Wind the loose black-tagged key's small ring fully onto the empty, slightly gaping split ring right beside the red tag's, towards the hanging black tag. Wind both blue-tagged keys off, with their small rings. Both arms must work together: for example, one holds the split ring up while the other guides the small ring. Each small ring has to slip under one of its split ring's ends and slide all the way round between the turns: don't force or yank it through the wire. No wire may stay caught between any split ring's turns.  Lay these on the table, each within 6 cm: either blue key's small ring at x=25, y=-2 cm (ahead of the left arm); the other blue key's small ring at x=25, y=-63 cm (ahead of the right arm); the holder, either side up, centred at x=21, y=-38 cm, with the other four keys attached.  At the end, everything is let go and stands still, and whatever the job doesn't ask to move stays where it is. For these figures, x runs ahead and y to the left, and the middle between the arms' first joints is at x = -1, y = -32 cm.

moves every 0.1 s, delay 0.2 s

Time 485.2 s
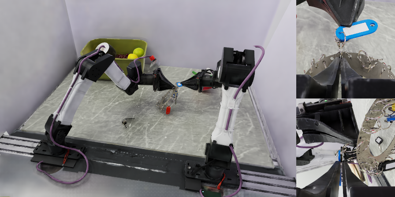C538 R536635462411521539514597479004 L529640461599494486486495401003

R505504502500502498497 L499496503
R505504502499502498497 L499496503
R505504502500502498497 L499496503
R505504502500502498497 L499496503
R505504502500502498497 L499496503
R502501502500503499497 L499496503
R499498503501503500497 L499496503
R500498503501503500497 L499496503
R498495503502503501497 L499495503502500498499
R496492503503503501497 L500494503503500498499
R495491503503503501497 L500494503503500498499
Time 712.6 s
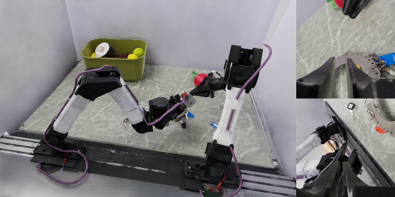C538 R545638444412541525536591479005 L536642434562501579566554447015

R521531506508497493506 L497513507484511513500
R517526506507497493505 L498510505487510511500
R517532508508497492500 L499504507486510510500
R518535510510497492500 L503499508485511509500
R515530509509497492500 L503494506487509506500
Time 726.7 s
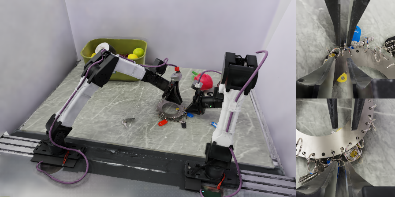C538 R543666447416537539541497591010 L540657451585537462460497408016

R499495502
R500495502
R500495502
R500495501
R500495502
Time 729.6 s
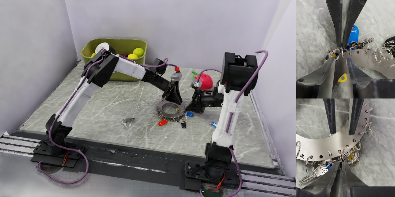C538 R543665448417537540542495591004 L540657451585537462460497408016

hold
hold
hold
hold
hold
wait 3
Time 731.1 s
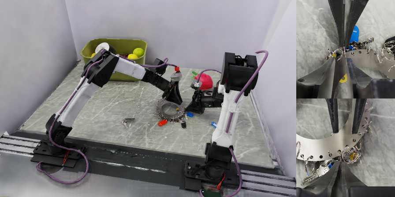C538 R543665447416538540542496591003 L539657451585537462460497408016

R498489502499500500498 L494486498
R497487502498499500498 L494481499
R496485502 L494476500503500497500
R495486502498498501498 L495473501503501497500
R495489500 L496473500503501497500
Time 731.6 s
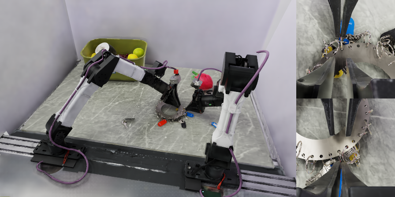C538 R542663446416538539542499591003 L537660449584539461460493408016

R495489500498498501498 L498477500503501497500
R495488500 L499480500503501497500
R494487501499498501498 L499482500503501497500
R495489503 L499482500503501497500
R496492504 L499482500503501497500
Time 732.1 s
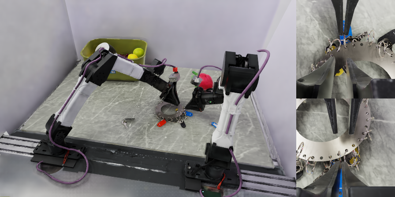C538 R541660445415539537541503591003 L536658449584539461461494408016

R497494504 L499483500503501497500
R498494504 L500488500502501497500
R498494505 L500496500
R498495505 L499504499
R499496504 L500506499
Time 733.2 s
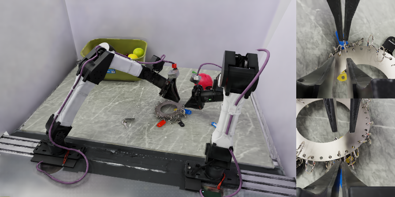C538 R541657446415539535540503592003 L536652449585537462460498408016

L501504500
L501504500
L500504500
L500504500
L500505500
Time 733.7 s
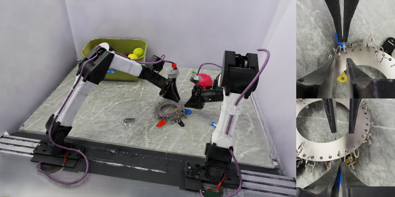C538 R540657446415538536540503592003 L536652449585537462460498409016

L500505500
L500504500
hold
hold
L500498500
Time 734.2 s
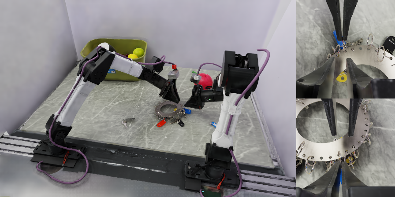C538 R540657446415538536540503592003 L536653449585537462460497409016

L500498500
R499497497 L499495497500499500500
R498494495500499500498 L498492494500498500500
R496492493500498500498 L497489491500497500500
R495492490 L497484490501496500500
R495492488498497500498 L500473490503495498500
R495492488498497501498 L501465493504494497500
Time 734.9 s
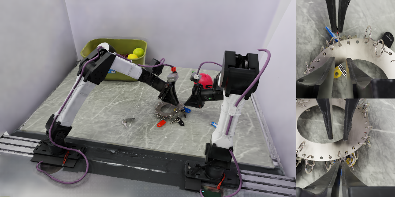C538 R540655446415538536539501592003 L534657448584538461460494408016

R495491487498497501498 L502465493505494497500
R495492487498497501498 L503466492505494497500
R494492487498497501498 L503470491504494498500
R494491487498497501498 L502471490504494498500
R495494490498498501498 L503474494504495498500
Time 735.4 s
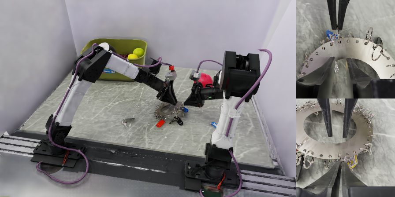C538 R539652443414538533536501593003 L532653445586537464464494407016

R497497492 L504476497504496498500
R498500494 L505479500504497498500
R499501495 L504481500504497498500
R499501495 L504481500504497498500
R499501496 L504481500504497498500
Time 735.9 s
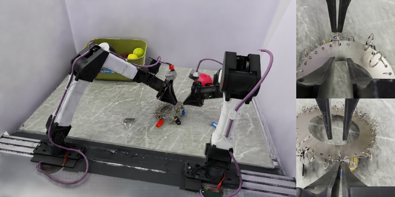C538 R538649441413538532535500594003 L532650443586538466466494406016

R499501496 L504482499504498498500
R500501498 L503487499503499499500
L501495500
L500503501
L499505501
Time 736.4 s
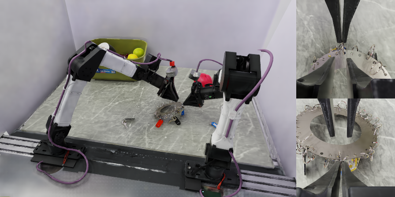C538 R537650440413538531534502594003 L533645442588537470468499405016

L499505500
L499505500
L499505500
L499504500
L499504500
L500504500
L500503500
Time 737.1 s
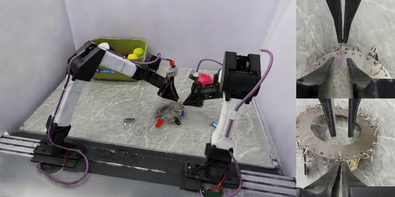C538 R537649440413538531534502594003 L533645442588538470468498405016

L501502500
L501502501
L503503499500497499500
L505504498500493499500
L506506496500490499500
L507507494500487500500
L506500497501490499500
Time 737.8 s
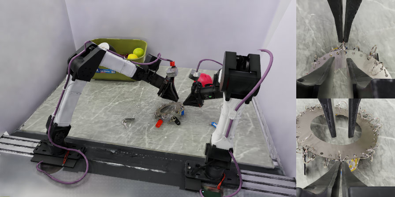C538 R537650440413538531534502594003 L533646442588538472471497404016

L508492501502492497500
L508487504502495496500
L508488503502496496500
L507490503502497496500
L508490502502498496500
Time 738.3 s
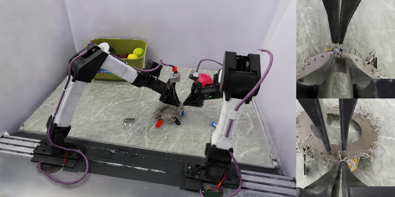C538 R537650440413538531534502594003 L535650440589540478478496403016

L508491501502498496500
L507492501501498497500
L506492502501498497500
L505492502501499497500
L505492502502499497500
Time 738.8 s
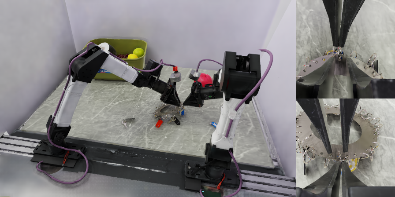C538 R537650440413538531534502594003 L536650440589540479479496402016

L505492503502499497500
L505493502502499497500
L504494502
L503495501
L501497501
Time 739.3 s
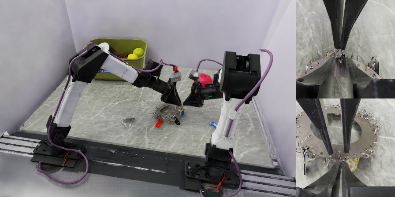C538 R537650440413538531534502594003 L537649440590539480480497402016

L500498501
hold
hold
L500498499500500500495
L501497499500500500495
L501497499500500500494
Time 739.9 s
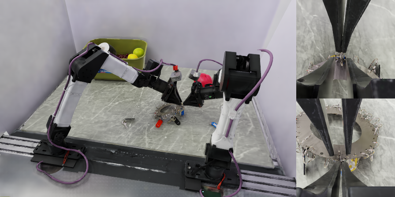C538 R537650440413538531534502594003 L537649441591538481480498402015

L501497499
L500498499
L500498499
hold
hold
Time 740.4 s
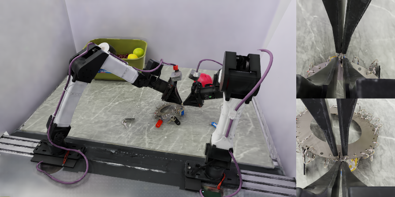C538 R537650440413538531534502594003 L538648440591538481480498402007

hold
hold
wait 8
L500498500500500500494
L500499500500500500494
hold
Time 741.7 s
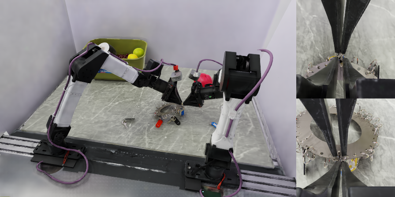C538 R537650440413538531534502594003 L537648440590538481480498402005

hold
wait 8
R500500499499500500514
R500500499500500500505
hold
hold
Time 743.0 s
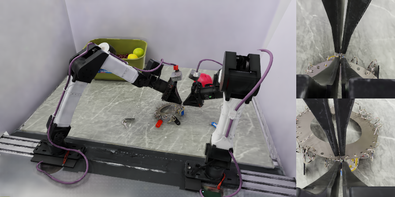C538 R537650440413538531534502594007 L537648440590538481480497402003

hold
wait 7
R502499499500500500505
R505498498500500500506
R509497496500500500506
R513497494
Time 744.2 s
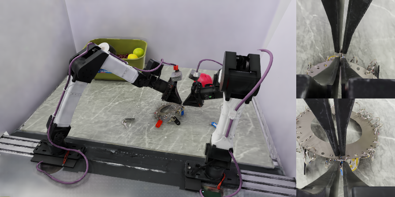C538 R537650440413537531534502594006 L537648440590539481480497402003

R512500496501501502500
R508503497502501504500
R504507497502502506500
R502511495501502508500
R502512496502503508500
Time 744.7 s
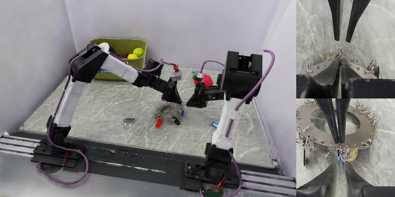C538 R541650439413536533535501594010 L537648440590538481480498402003

R503511499503503507500
R503508500504502506500
R503507501504502506500
R503507501503502506500
R502508500503502505500
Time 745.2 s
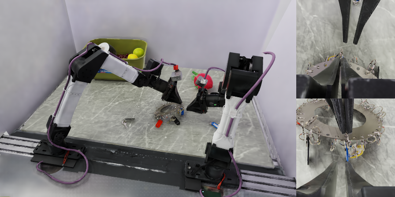C538 R542653436411529536538503592010 L537648440590538481480498402003

R502505501502501504500
R501502501502501503500
R501501502
R501501501
hold
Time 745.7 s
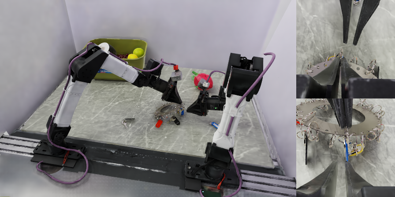C538 R542655436411524538539502592010 L537648440590538481480498402003

hold
hold
hold
hold
hold
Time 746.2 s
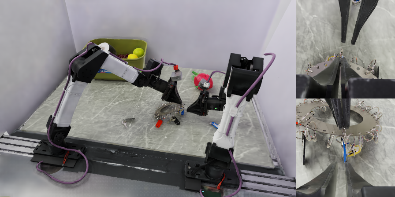C538 R542655437411523538540501592010 L537648440590538481480498402003

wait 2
R498502502499498500500
R496504504499497501500
R496504505500496500500
R496502507502495500500
R495499508504494500500
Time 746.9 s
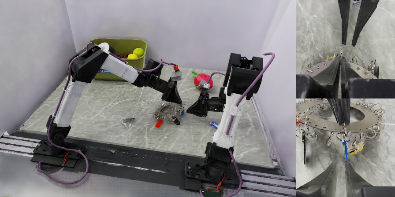C538 R542657437410522538540504592010 L537648440590538481480498402003

R493500507504494500500
R491499505503495500500
R491497504503496499500
R494496504503497499500
R496496504503498499500
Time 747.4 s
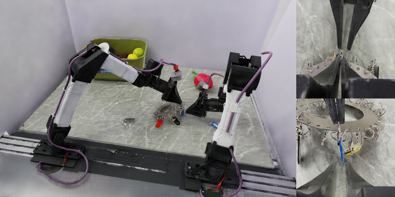C538 R541659438409521534536504593010 L537648440590538481480498402003

R497496504
R497496504
R497496503
R497496502
R498496502
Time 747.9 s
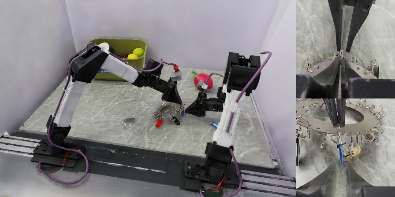C538 R541659439408521534535502594010 L537648440590538481480498402003

R500496502
R501496503
R501496503
R501497502
R500498500
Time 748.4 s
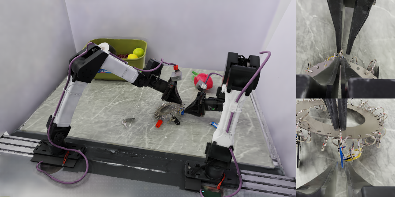C538 R540659439408521533534502594010 L537648440590538481480498402003

hold
hold
hold
hold
hold
